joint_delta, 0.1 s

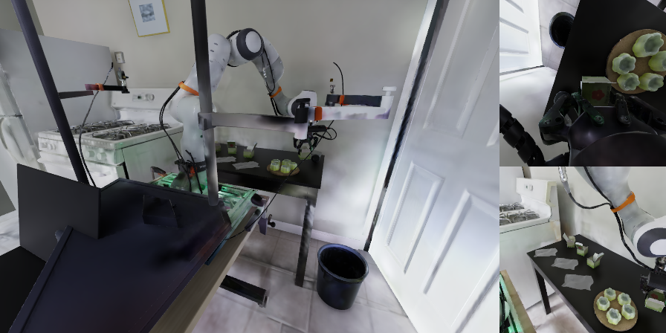R joints -25 31 -11 -109 8 142 -65, 520 -375 82, 1 -4 -100, -41 91 -4, 58. Camera -618 -512 446, 85 37 -38, 40 -92 0

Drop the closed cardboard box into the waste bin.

R435498480524528452475460
